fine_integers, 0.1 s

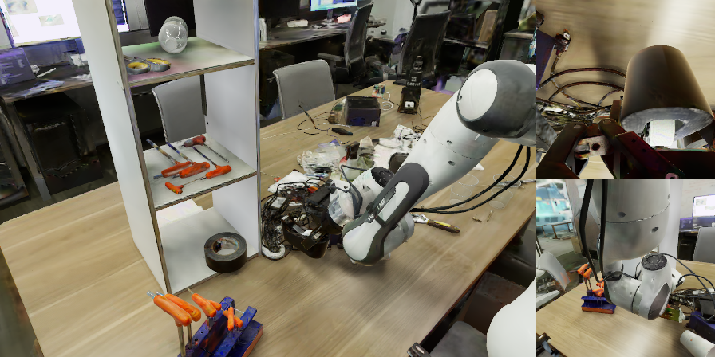R 611 -182 112, 52 5 -85, -15 99 -3, 62. Camera 61 432 836, 65 -54 -53, -63 -77 0
61108,-18184,11216,-2031,25815,119,6199

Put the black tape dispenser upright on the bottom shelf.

61096,-18041,11045,-2012,25827,164,2231
